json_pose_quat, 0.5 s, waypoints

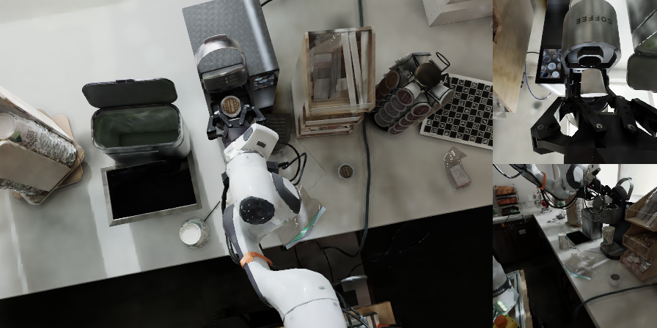R 711 68 361, 82 0 -58, 0 100 0, 51. Camera 375 96 1572, 15 -3 -99, -21 -98 0
{"arm": {"position": [0.711, 0.068, 0.361], "rotation": [0.460, -0.002, 0.888, -0.001], "gripper": 0.051}}

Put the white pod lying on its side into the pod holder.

{"arm": {"position": [0.718, 0.066, 0.331], "rotation": [0.461, -0.003, 0.887, -0.001], "gripper": 0.011}}
